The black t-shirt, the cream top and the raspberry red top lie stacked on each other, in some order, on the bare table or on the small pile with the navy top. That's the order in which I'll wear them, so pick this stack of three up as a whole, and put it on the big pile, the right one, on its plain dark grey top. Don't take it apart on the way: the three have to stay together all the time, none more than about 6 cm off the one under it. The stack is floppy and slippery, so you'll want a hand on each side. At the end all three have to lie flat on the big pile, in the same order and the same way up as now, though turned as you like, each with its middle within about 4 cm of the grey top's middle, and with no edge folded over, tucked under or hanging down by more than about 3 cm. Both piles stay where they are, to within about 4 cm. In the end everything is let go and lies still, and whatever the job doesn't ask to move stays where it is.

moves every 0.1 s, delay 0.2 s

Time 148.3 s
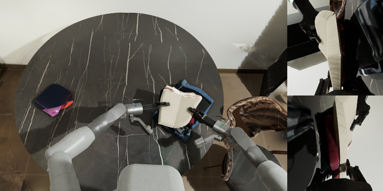C562 R566770372429525565473404508035e631712263 L540769378593525525472595509032e427728303

R509499505 L511500503
R509499505 L511500503
R509499505 L511500504500501500500
R508499505 L510500503
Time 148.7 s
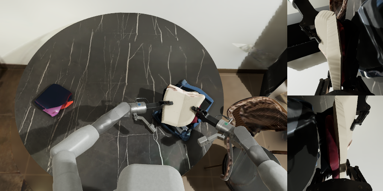C562 R570771374429526566473404509035e631712263 L544769380593526525471595509032e431728305

R507498504 L509499503
R507498504 L509499502
R506499503 L507500501
R505499503 L507500501
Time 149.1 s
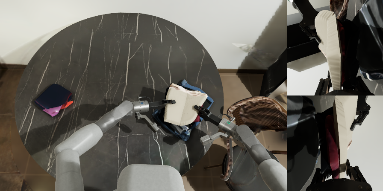C562 R573770375429526566473404509035e630712264 L547769381593526525472595509032e435728306

R505499503 L507500501
R505498503 L507499502
R504499503 L506499501
R504499503 L506500501
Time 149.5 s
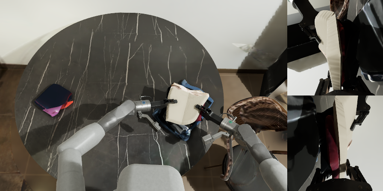C562 R575771376429526566473404509035e630712264 L549769382593526525471595509032e437728307

R503499503 L505500501
R503498502 L505499501
R503498502 L505499500
R503499502 L505500500
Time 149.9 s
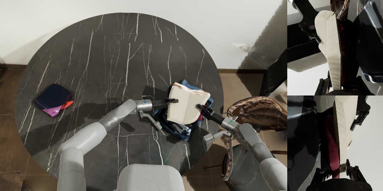C562 R576771377429526566473404509035e630712265 L551769383593526525471595509032e439728308

R503499502 L505500500
R503498502 L505499501
R503498502 L505499501
R502499502500501501500 L504500500
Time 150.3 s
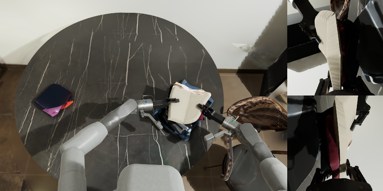C562 R578771377429526566473404509035e630712265 L552769383593526525471595509032e440728308

R502499502 L504500500
R503499502 L504500501
R503499502 L505500501
R502498502 L504499500
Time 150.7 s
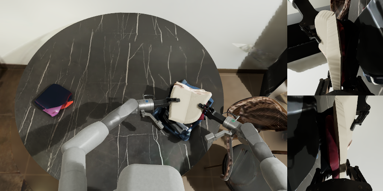C562 R578770378429526566473404509035e630712265 L553769384593526525472595509032e441728308

R501498502 L503499500
R501498502 L503499500
R501498501 L502500499
L502500499
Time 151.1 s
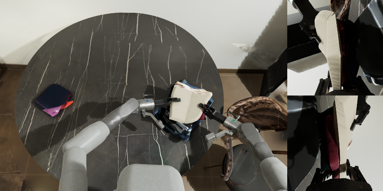C562 R579771378429526566474404509035e629713266 L554769384593526525471595509032e442728309

L502500499
L502500499
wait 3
R497502500 L499505498
R495505499 L497509497
R496512499 L497516497
R498516499 L499520498
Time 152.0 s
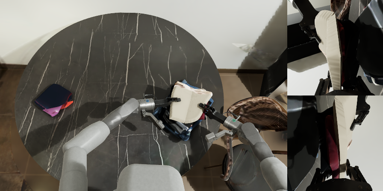C562 R579771378430526566474404509035e629713266 L554770384594525525472595510032e442728309

R499517499 L500521498
R499516500 L499519498
R499514500500500499500 L499517499
R500512500499500498500 L499515499500501502500
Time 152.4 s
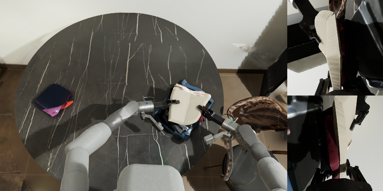C562 R579777378430525566474404509034e628715267 L553776384594525525472596510032e445729308

R500510499 L500512498500501503500
R500509500499500498500 L499511499500500504500
R501506500499500497514 L499508499501500504514
R501505499498500496506 L499506499501500504508
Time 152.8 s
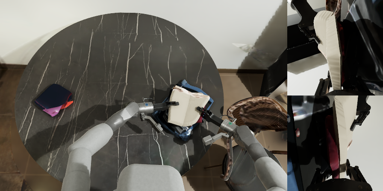C562 R579780378430527566472404510034e626717268 L553780384593526524471595510032e447730308

R501503499499500496511 L499504499501501504513
R502503499499500496506 L498502501501500504507
R502503499498500496513 L497501501501500504514
R502502499498501497509 L497501501501500503510
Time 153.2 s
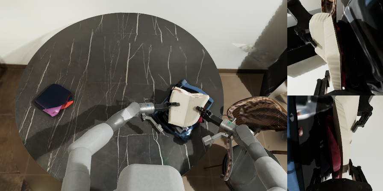C562 R578782378431531565468406511046e627716268 L553782383592531524465593511045e447730308

R503502499499501497514 L496501502501499502514
R504502499499500497509 L496501503501499502510
R504502499499500497512 L496501503501499502512
R504502499499501498508 L496500503501499502508
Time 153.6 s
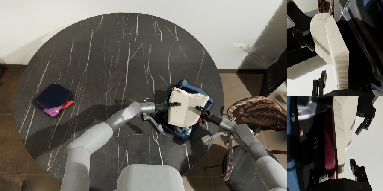C562 R578782378432534565465407512060e627715268 L554782383591534524463592512059e446729309

R504503499499501498505 L497500502500500502505
R504503499 L498500501
R504503500
R503502500
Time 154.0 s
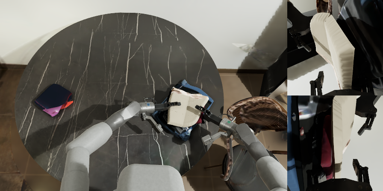C562 R578782378433536565463408512071e628715268 L553782383590535524461591513071e445729309

R503502500
R502501500
hold
hold
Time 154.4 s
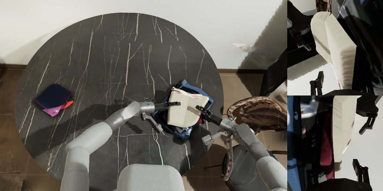C562 R579782378433537565462408513072e628714267 L552782384590536525460591513071e445728309

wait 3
R503501499 L497500501
R505501499 L495501502
R507502497 L491501503
R507503496 L488502504
R509503496 L486502506
R510503496 L485502506
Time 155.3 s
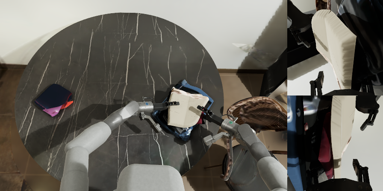C562 R581782377434537565462408513072e628714267 L550782384590536524460591513071e444728309

R511502495 L485501506
R511502495 L484501506
R512502495 L485501505
R512502495 L484502505
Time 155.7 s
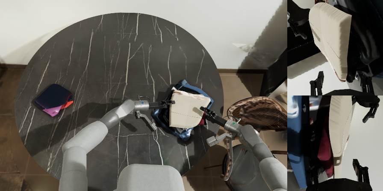C562 R585783376434537565462408513072e629714267 L545782386590536524460591513071e442727309

R513500494 L484501504
R513498492 L483499504
R513494488 L481494501
R512490485 L480489497
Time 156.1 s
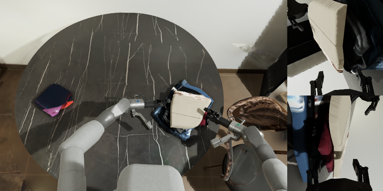C562 R589782375434536565462408513072e629713266 L540782388590536524460591513071e439727309

R508485483 L481484494
R505482482 L483481491
R502484483 L487482491
R501487486 L490485493
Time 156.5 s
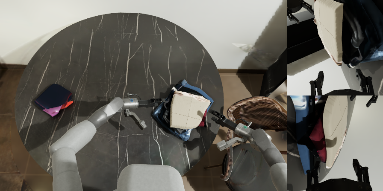C562 R595777369434537565462408513072e633708260 L531777386590536524460591512071e430725307

R499494492 L495492496
R499499497 L498498499
R498501499
R498501499
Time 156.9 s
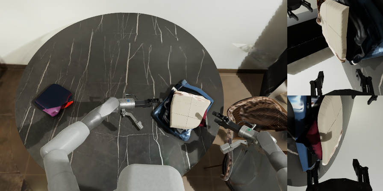C562 R596772365434537565462408513072e635704255 L528772384590536524460591513071e424723305

R498501499
R498501499
hold
hold
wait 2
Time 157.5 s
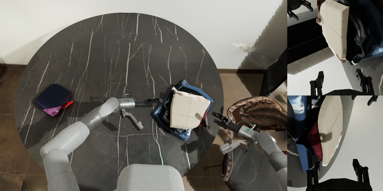C562 R596773365434537565462408513072e635704256 L528772384590536524460591513071e423723305

R500506504
R500512507
R499516510
R498518512
R496516512
R496512511
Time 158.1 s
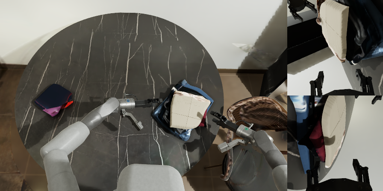C562 R595777368433537565462408513072e633708259 L528772384590536524460591513071e423723305

R497507508
R498504506
R500501503
hold
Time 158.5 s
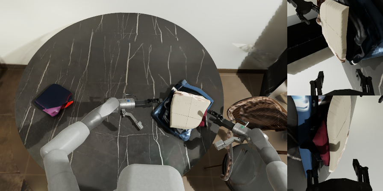C562 R593782372433537565462408513072e631712263 L528772384590536524460591513071e423723305

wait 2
R499502501
R497503502
R494503502
R493502502
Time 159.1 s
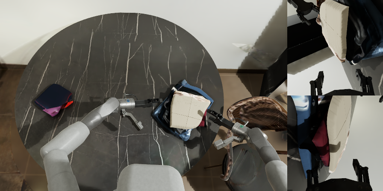C562 R592782372433537565462408513072e630712264 L528773384590536524460591513071e423723305

R492500503
R491499503
R492499503
R492498503
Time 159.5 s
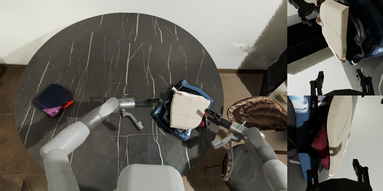C562 R590783373434537565462409513072e630713265 L528773384590536524460591513071e423723305

R491497504
R490497504
R491497504
R491497503
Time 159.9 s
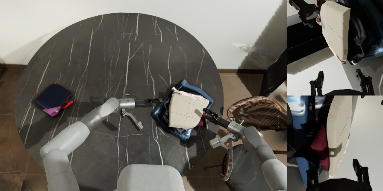C562 R588783374434538565462409514072e630713265 L528773384590536524460591513071e423723305

R493498503
R493498502
R496498502
R497498501
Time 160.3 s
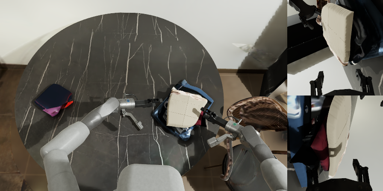C562 R585783375434537565462409513072e629713266 L528773384590536524460591513071e423723305

R498498501
R498498501
R499498501
R499498501
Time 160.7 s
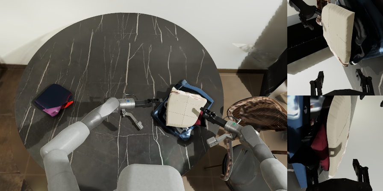C562 R584782375434537565462409513072e629713266 L528773384590536524460591513071e423723305

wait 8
R503498498
R507497497
R516492495
R522488493
R526483492
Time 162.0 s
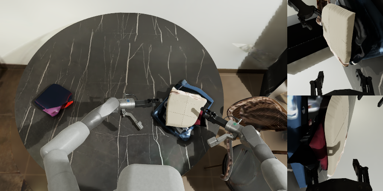C562 R585781375433536565463408513072e630712265 L528773384590536524460591513071e423723305

R525481491
R521483493
R516486495
R509493498
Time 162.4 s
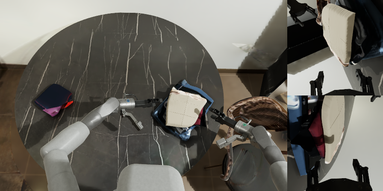C562 R594774371433537565462408513072e633708261 L528773384590536524460591513071e423723305

R505498500
R502501500
R502501500
R502501500
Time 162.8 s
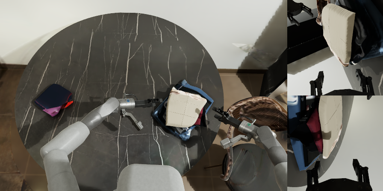C562 R597771371433537565462408513072e634706260 L528773384590536524460591513071e423723305

R502501500
R502501500
R502501500
hold
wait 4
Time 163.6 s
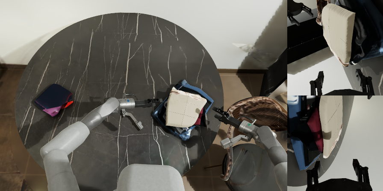C562 R597771371433537565462408513072e634706260 L528773384590536524460591513071e423723305

hold
hold
hold
hold
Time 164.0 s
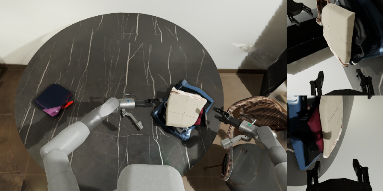C562 R597771371433537565462408513072e634706260 L528773384590536524460591513071e423723305

hold
hold
hold
hold
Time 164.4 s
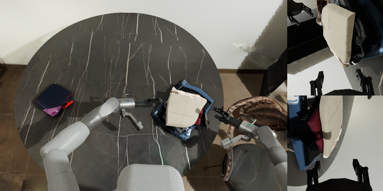C562 R597772371433537565462408513072e634706260 L528773384590536524460591513071e423723305

done
